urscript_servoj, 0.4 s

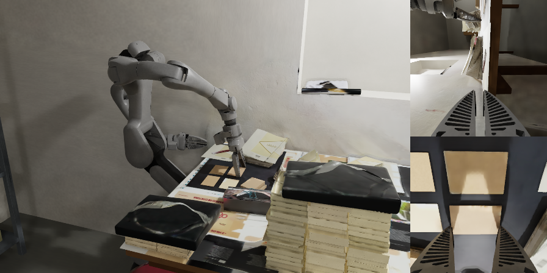R joints 16 -19 -126 -89 -15 14 51, 550 -33 19, 24 0 -97, 0 100 0, 97. L joints 148 -1 10 -106 85 17 49, 261 240 24, 98 19 -1, -1 0 -100, 17. Camera 958 -1667 806, -32 88 -34, 94 34 0
servoj([0.2750, -0.3380, -2.1943, -1.5471, -0.2634, 0.2491, 0.8982]) # right
rq_move(49) # right
servoj([2.5819, -0.0228, 0.1766, -1.8432, 1.4908, 0.2938, 0.8570]) # left
rq_move(220) # left

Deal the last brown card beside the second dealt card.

servoj([0.2723, -0.3380, -2.1942, -1.5484, -0.2656, 0.2484, 0.8982]) # right
rq_move(12) # right
rq_move(218) # left
